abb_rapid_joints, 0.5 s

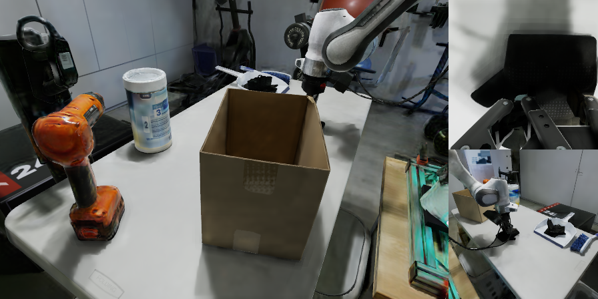R joints -13 0 2 -146 0 147 -12, 444 -91 19, 0 0 -100, 0 100 0, 39. Camera 305 753 434, 39 -73 -56, -87 -49 3
MoveAbsJ [-13.3,-0.1,1.8,-146.0,0.3,146.9,-12.2], vmax, fine, tool0;
g_MoveTo 39.1;

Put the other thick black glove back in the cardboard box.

MoveAbsJ [-13.6,0.7,1.7,-147.4,0.1,148.9,-11.9], vmax, fine, tool0;
g_MoveTo 2.6;
